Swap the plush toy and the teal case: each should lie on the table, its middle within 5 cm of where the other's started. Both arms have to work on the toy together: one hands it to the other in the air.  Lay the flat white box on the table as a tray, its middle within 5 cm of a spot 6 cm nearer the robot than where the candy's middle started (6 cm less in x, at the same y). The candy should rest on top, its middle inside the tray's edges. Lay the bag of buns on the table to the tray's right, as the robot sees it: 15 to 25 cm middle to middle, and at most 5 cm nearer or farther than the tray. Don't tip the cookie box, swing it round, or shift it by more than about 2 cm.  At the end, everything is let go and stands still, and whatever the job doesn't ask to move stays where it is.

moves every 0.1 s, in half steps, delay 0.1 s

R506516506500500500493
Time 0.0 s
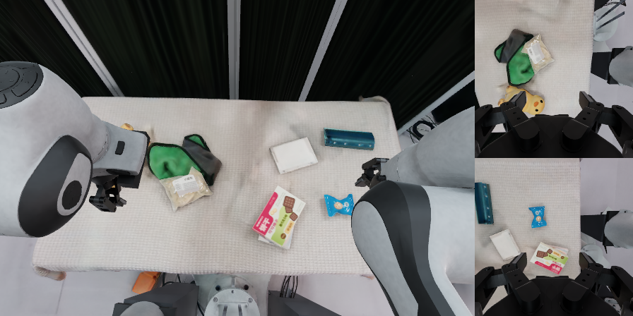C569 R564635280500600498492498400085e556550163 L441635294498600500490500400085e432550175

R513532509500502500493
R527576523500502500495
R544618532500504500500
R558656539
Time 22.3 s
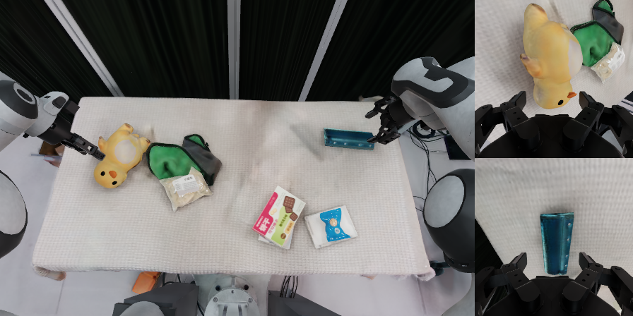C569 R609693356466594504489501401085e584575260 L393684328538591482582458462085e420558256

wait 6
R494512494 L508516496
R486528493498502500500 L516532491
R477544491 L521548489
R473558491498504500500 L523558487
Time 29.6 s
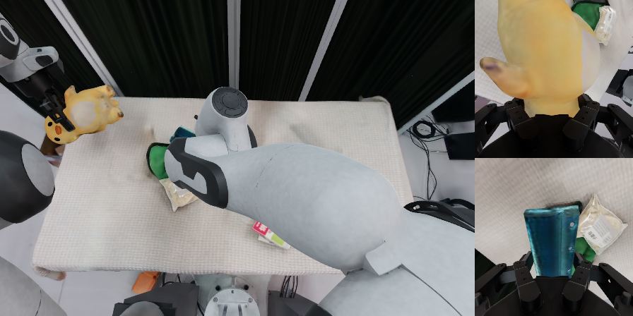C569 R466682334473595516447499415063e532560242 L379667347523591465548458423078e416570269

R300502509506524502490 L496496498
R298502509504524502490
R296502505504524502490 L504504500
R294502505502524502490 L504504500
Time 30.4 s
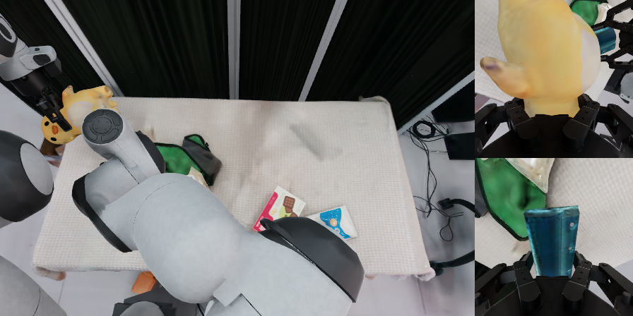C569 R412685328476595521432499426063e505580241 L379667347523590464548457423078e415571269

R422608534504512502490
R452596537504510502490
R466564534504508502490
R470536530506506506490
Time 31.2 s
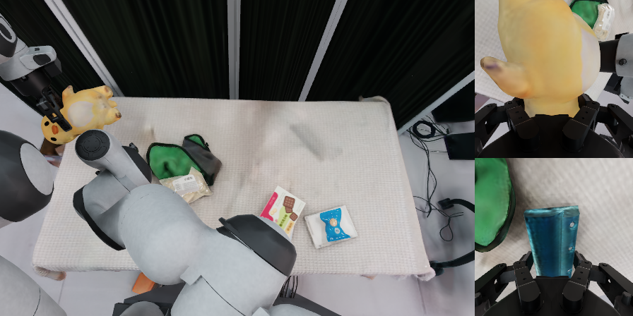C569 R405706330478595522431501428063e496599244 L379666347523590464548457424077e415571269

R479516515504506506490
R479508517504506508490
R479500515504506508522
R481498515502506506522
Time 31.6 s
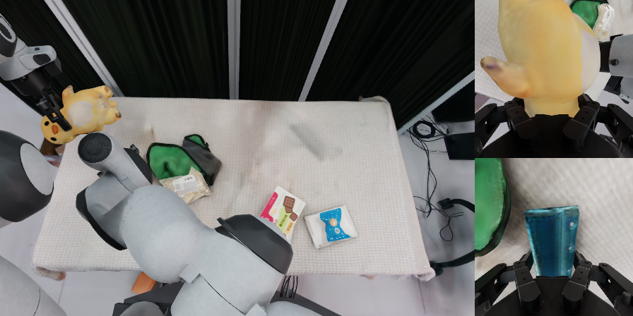C569 R404708330478595523431501428063e496601245 L379666347523590464548457424077e415571269

R481498513502506506522
R481498513502506506516
R485500511502504506507
R488502509
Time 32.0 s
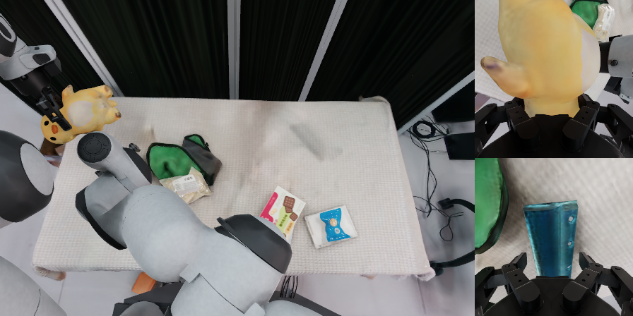C569 R403708332477594524429501429085e495602245 L379666347523590464548457424077e415570269

R494502504
hold
hold
R500498496
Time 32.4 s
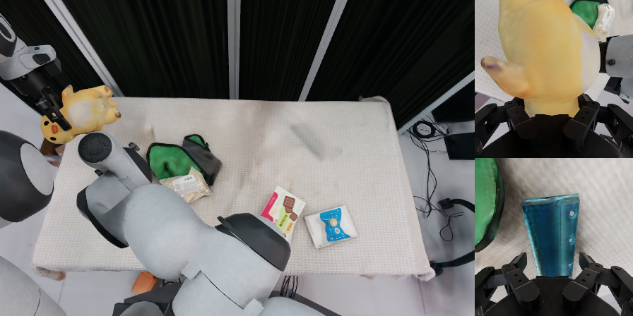C569 R402708333476594525429500430085e495603245 L379666347523590464548457424077e415570269

R500498496
R502498496
R502498496
hold
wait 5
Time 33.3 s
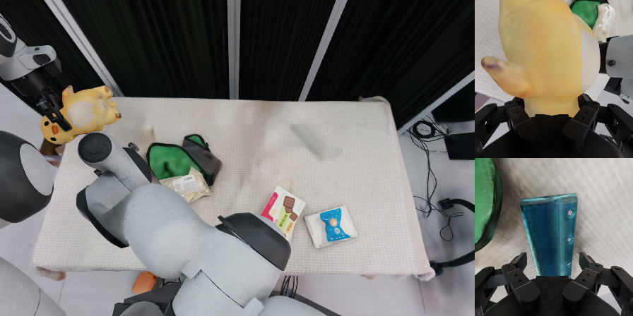C569 R402708332476594524429500430085e496603246 L379666347523591464548457424077e415570269

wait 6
R508478494
R511460489
R529416480502498502500
R547378471504494504500
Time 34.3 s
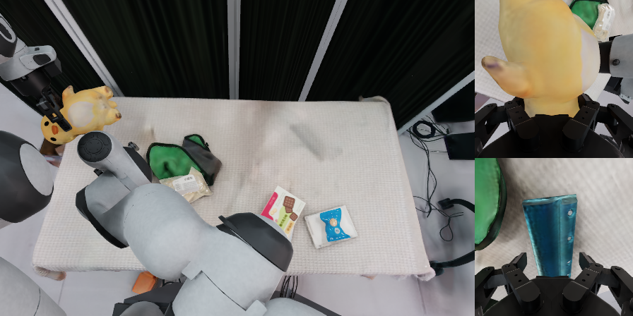C569 R403704332475594525429500430085e497597244 L379666347523591464548457424077e415570269

R574348468508486508475 L502500500502506500490
R598332465513478509475 L506500498502512500490
R618328462517474511479 L512500493504528502490
R630330461517472513488 L517498487506544502490
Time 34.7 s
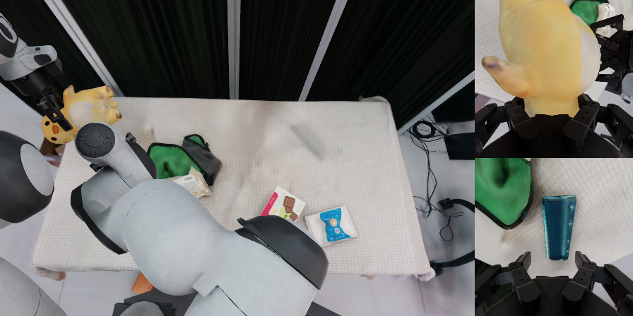C569 R410681331468590530434501425063e506579240 L379667347521591464546458421077e416569268

R632336461519472513500 L523498483506556502490
R628342461519474513500 L529496478506562502490
R606376466515478511500 L529496476506566500490
R583406472510484507500 L529496474504568500490
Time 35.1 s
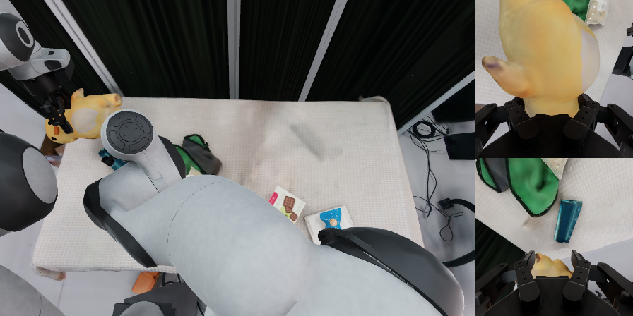C569 R426657328457584534445505417060e523560234 L383667346509592463523461411077e420566266

R553450481506490504500 L527496473500570500490
R528480491 L527496473498570500490
R512500497 L527496475496570498490
R502506504 L525496475494568498490
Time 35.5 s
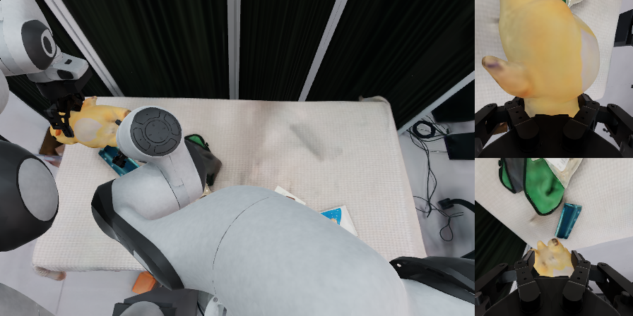C569 R433650324455582535449508414060e531553229 L387667343496592461492461408077e424562262

R501506510 L523496477492566498490
R501502512 L519494477492562498490
R499500514 L515494481492550498490
R497500512 L509494485494540500490
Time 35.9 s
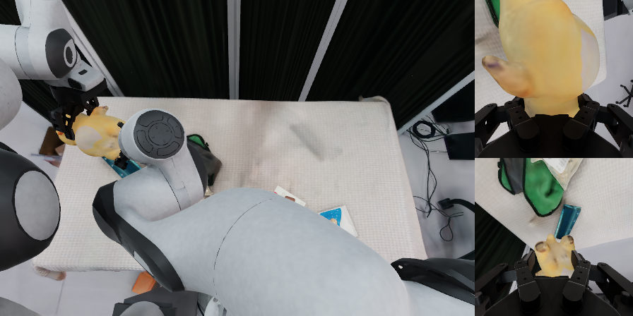C569 R434650324455582534449507415060e532553229 L391667340484591461465458416077e427559259

R494500508 L503494490496526500490
R492500506 L498496494498516500490
R492500504 L494496496498508500490
R492502504 L492496498500506500490
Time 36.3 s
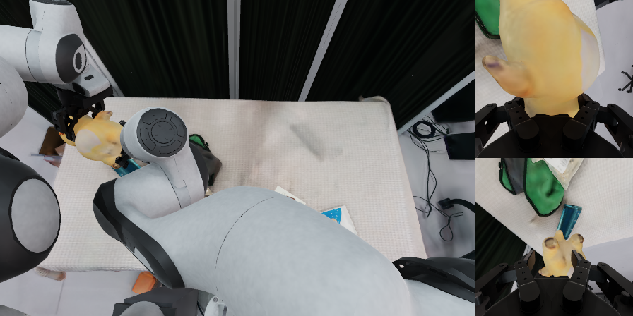C569 R434650325454582534448507415060e532553229 L392667339481590461458456421077e428558258

R494502504 L494496500
R496504504 L494496500
L494496498
L496498500
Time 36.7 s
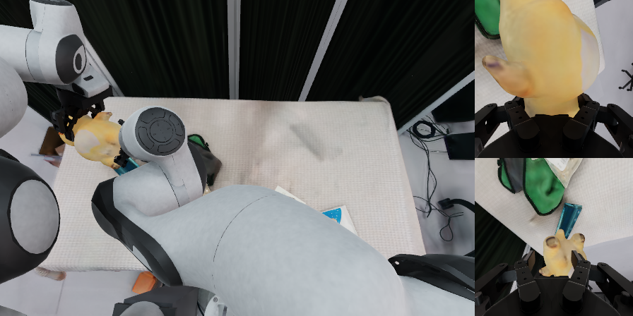C569 R433650326454582534448507415060e531553230 L392666339480590461456456421077e428558258

hold
hold
hold
hold
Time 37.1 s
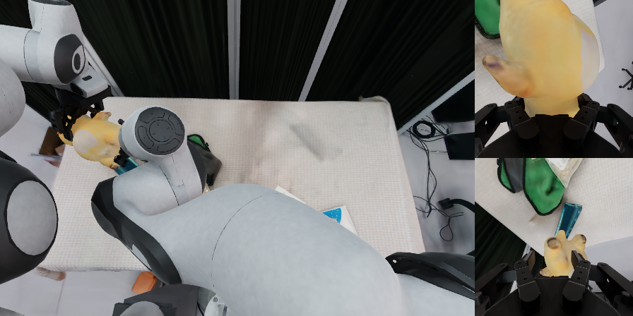C569 R433651326454582534448507415060e531554230 L391666339480590462456456422077e427557257

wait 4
R496510502
R490524507502500502500
R481540513
R471556520504502502500
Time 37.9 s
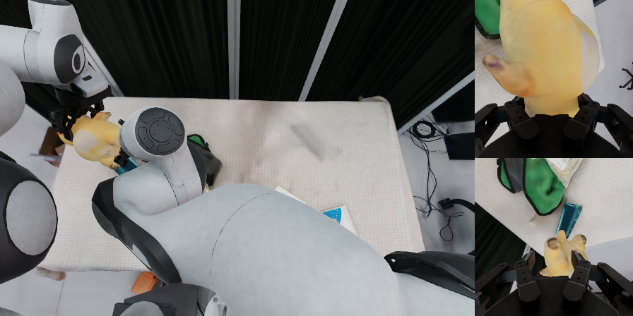C569 R433652326454582535448507415060e530555231 L391666339480590462456456422077e427558257

R467558524
R465554524
R463546522
R463540522
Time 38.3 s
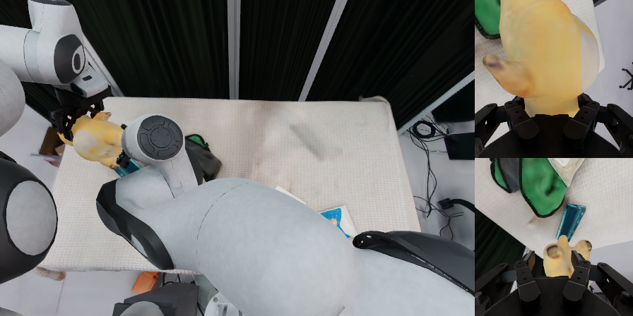C569 R430660329454582535448507415060e526558235 L391666339480590462456456422077e427558257

R465534520
R467532520
R475522515
R481514511
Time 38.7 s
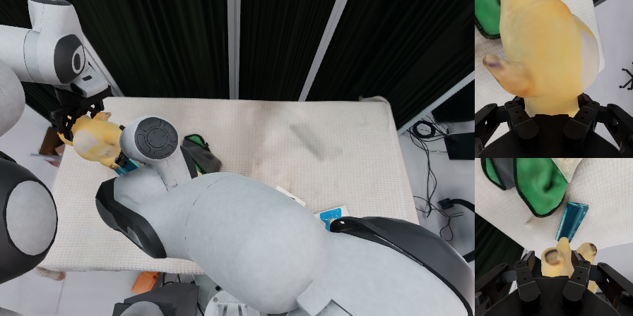C569 R426665331454582535448507415060e523562239 L391666339480590462456456422077e427558257

R486506509
R490502505
R492500504502500500460
R494500502502500500460
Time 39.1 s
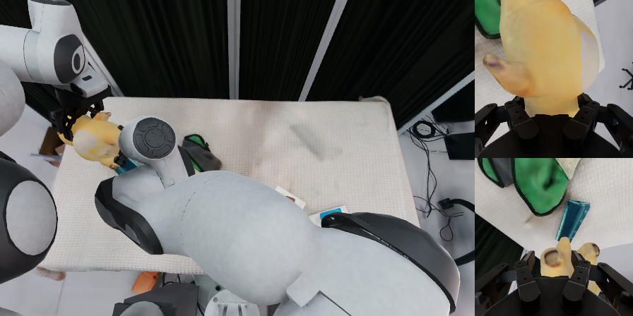C569 R425666331454581535448507415056e522563239 L391666339480590462456457421077e427558257

R498500502500500500460
R502502504500502500460 L502500496
R500502504500502500461 L506500496
R500502502500502500469 L508500496
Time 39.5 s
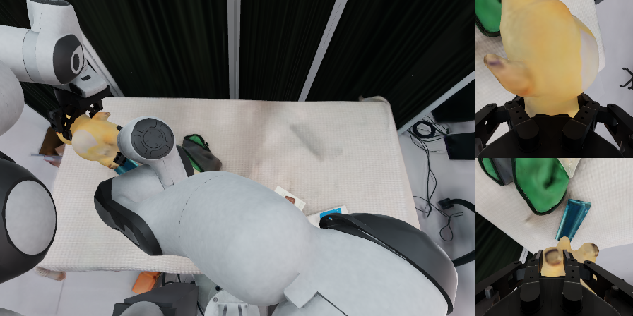C569 R425665331454581536448508415032e522563239 L390666340479590462456457421077e427558257

R500502502500502500469 L508500496
R500502502500502502469 L508500496
L508500496
L508500496
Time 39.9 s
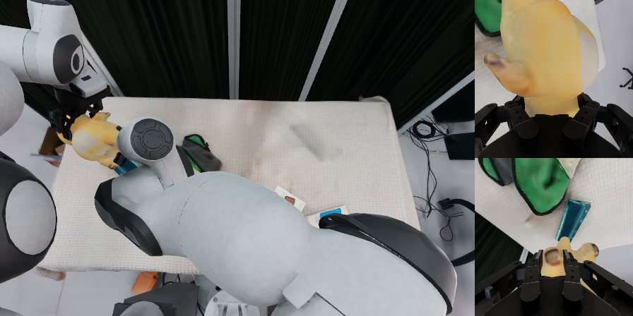C569 R425666331454581536448508415032e521564239 L390666340479590462456457421077e427558257

L508500496
L508498496
L506498496
L506498496
L506498496
L506498496
R500496502 L506498496
R500496502 L506498496
R500496502 L506498496
R500496502 L506498496
R500496502 L506498496
R500496502 L506498496
R500496502 L506498496
R500496502 L506498496
R500496502 L506498496
R500494502 L506498496498500498514
R500494502 L506498496498500498509
R500494502 L506498496498500498509
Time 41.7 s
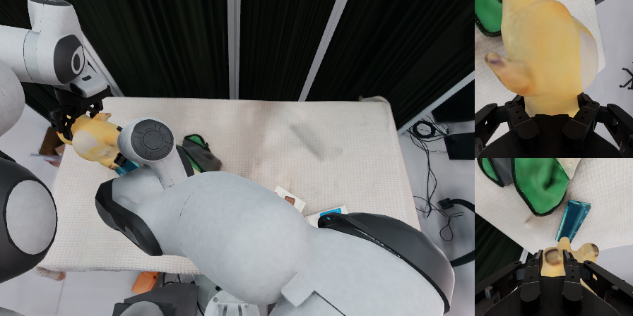C569 R425666331454581536448508415032e521564240 L391666339479590462456456421083e427558257

R500494502 L506498498
R500494500
R500494500
R500494500 L496498500
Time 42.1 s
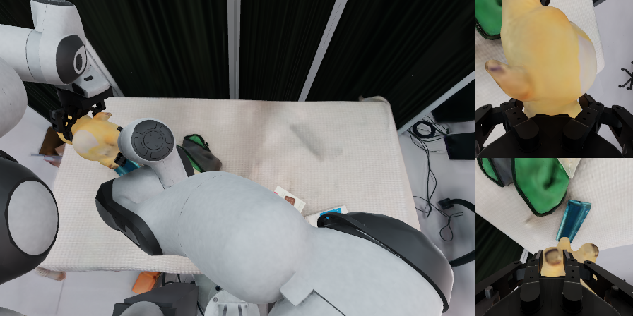C569 R425667332454581536448508415032e521564240 L392666339479590461456456422085e428558257

R500494500 L496498500
R500494500 L496500500
R500494500 L496500500
R500496500 L496500500
R500496500 L498488506
R500496500 L503474512
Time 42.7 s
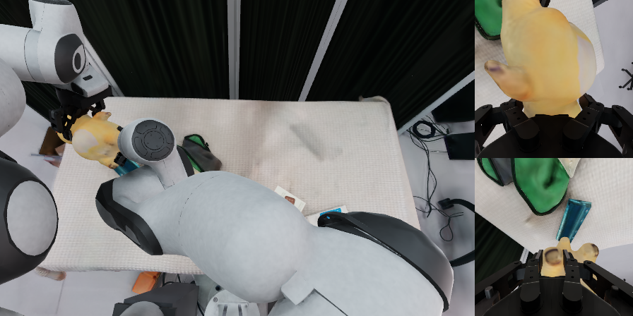C569 R425666332454581536448508415032e521564240 L392666339480590461456456422085e428557257

L509444526
L516418537
R514502499496502498490 L523398547
R524506501496502496490 L527388555
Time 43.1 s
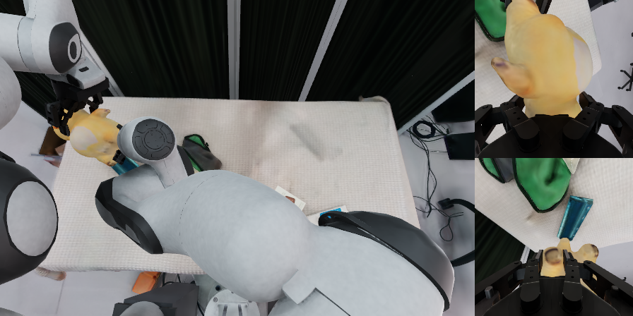C569 R424665333453580538447508416031e522564240 L393657342481590460456456422085e428557257

R553504511494508494490 L521404553
R577500520494512494490 L513428547
R616496532492518492490 L502462536
R644492538491522490490 L495486526
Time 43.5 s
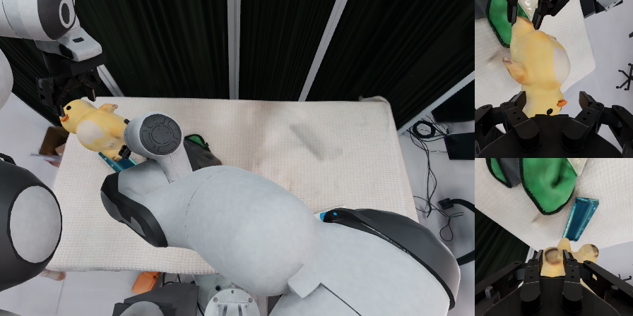C569 R431665338455580539442507419031e524563241 L397643346481590461456457421085e429557257

R666486541489524491490 L491502523
R676484541489526491490 L491508521
R682484534490528493490 L491510521
R682486528490528493490 L491508521
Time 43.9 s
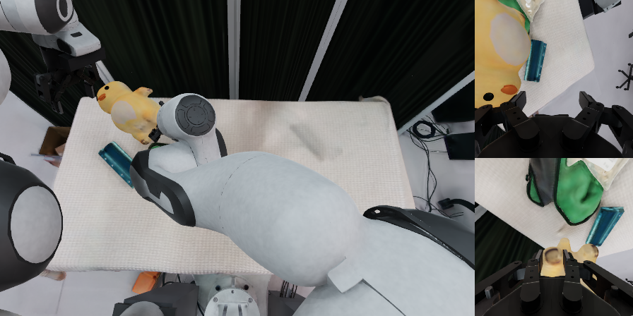C569 R455663349463582543431507428031e530559240 L397643346481590461456457422085e429557257

R681488518490530493490 L491508521
R681490510488530495490 L491506517
R680490502488530495490 L493502510
R680492496488530495490 L492500506
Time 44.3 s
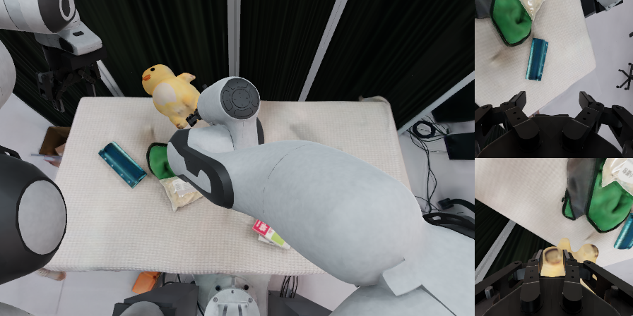C569 R482661357472584546420507441031e537556239 L397644349481590461456457422085e429558259

R682492490488530497490 L492498502
R679494484488530497490 L494496498
R679496474488532497490 L494498498
R679498468488532497490 L496498496
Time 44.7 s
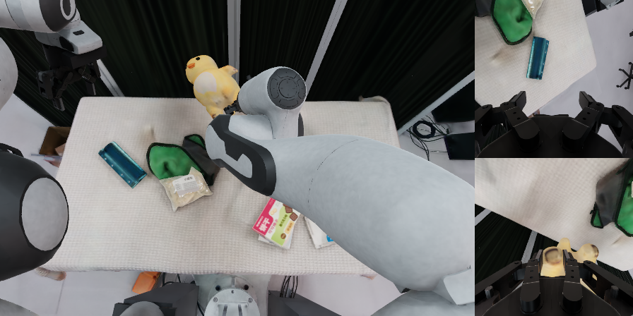C569 R509660360482586548411506455031e544553236 L397644349480590461456456422085e429559259

R678500458486532497490 L498500496
R676502452486532497490
R675502444486532499490
R675504440488532499490
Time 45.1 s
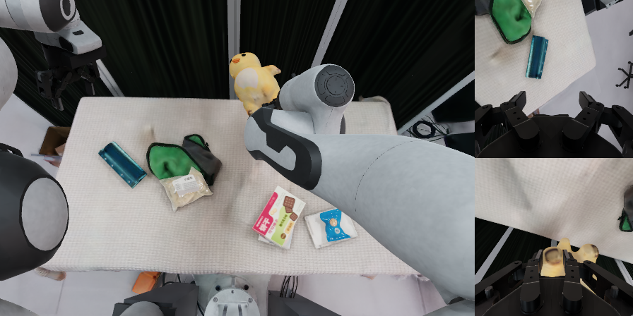C569 R536660359491588547404505472031e550550233 L396644349480590461456456422085e429559259

R671506431488532499490
R668510425488532499490
R662512415486534501490
R659514407486534501490
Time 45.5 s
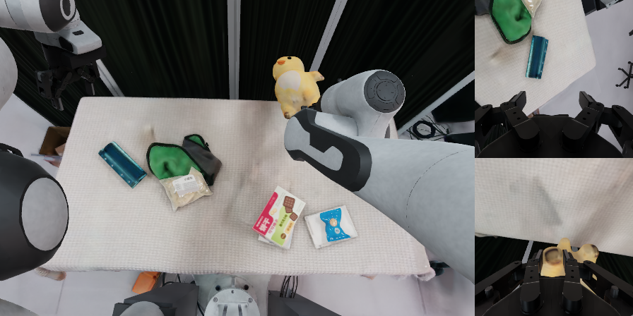C569 R563662353500590544401505490031e556548229 L396644349480590461456456422085e429559259

R653514400486534503490
R651516394488534503490
R642520392488534503490
R634526393488534503490
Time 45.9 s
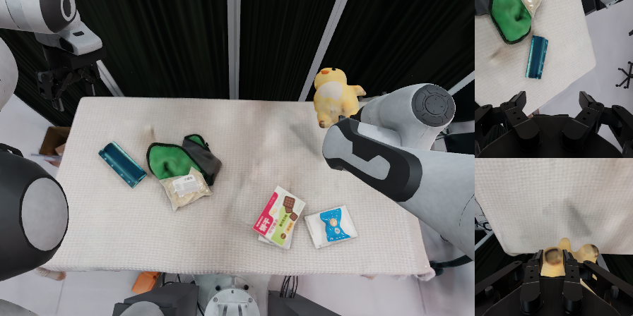C569 R589664342508591540401505510031e561547226 L396644349480590461456456422085e429559259

R597556413490524503490
R560584433492516502490
R524600457496506502490
R505610476
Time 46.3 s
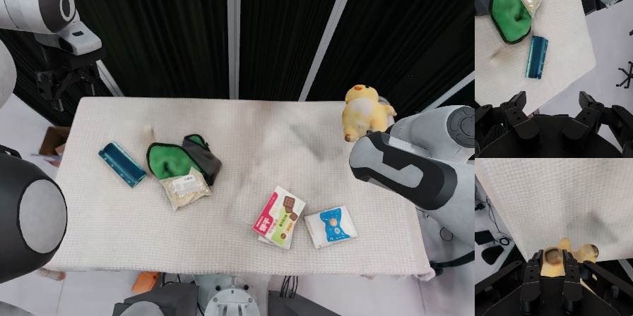C569 R602672332511593536403503523031e564547227 L396644349480590461456457422085e429558259

R497604488496496496490
R500594492496496496490
R504582496496494496490
R508574500498494496490
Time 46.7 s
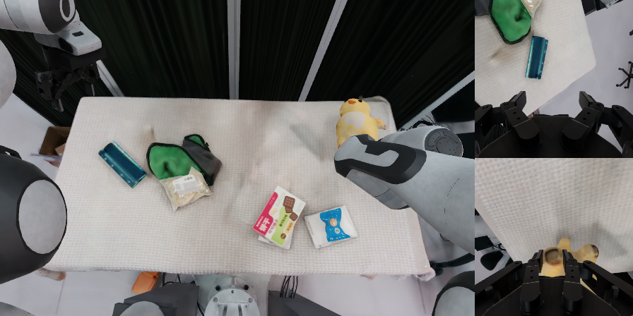C569 R601686330511593535403503524031e563551237 L396644349480590461456456422085e429558259

R510570503498494496490
R508572504498494496490
R506566504498494498490
R506560502498494498490
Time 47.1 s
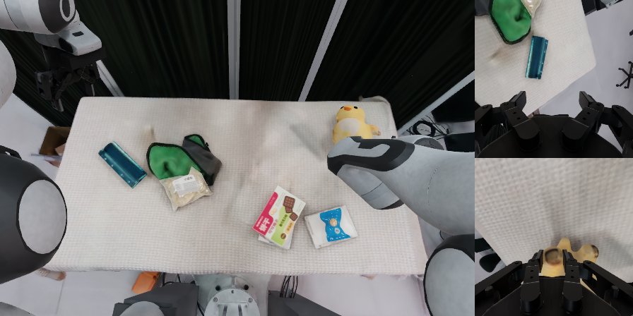C569 R602695330512593535403504524031e567556243 L396644349480590461456456422085e429558259

R504544500498494498490
R504532498498494498490
R502520498498494498490
R502514496498494498490
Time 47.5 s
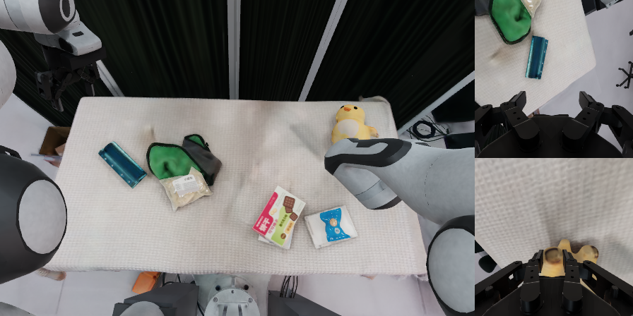C569 R602699331512593535403503524031e570558247 L396644349480590461456456422085e429558259

R502514496496494498531
R502514496496494498531
R500512496496494498531
R500510496498496498523
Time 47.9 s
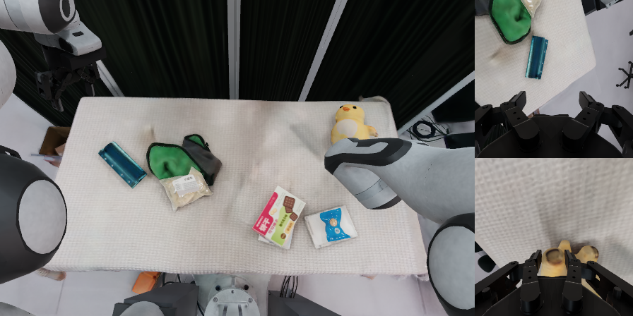C569 R602700330512593535403504522047e570559247 L396644349480590461456456422085e429558259

R500504498498498500515
R500500500500500500507
hold
hold
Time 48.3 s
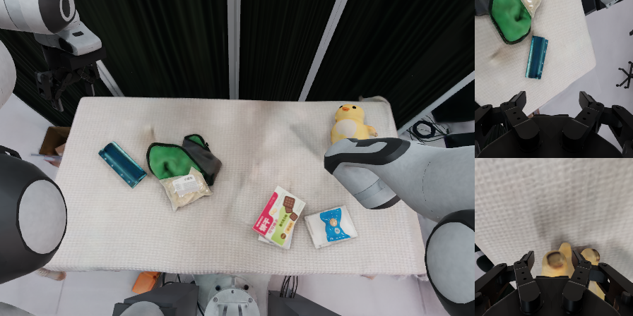C569 R602700331512593535402505522062e570559247 L396644349480590461456456422085e429558259

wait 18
R498482492 L508506500502490502500
R495464486 L516510497504480506500
R493420480 L536526492511454511500
R489382475 L555540487517432517500
R461360484496490500500 L573552478519414519500
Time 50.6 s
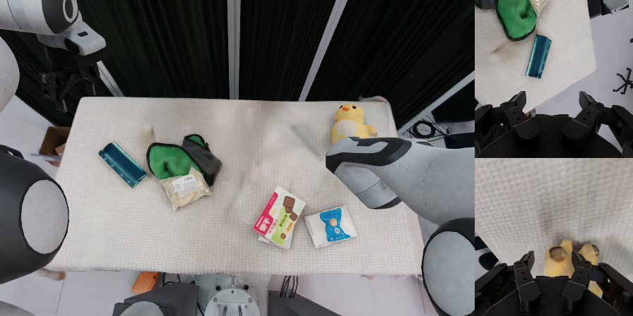C569 R604693330514593535403506521062e566555242 L399646349480590462472458414085e430559259

R453390486496488502500 L561540477515434511500
R429394490490480503500 L565540472515428513500
R394432502484462497523 L568538468517418515500
R363454517478446493523 L578542464519402517500
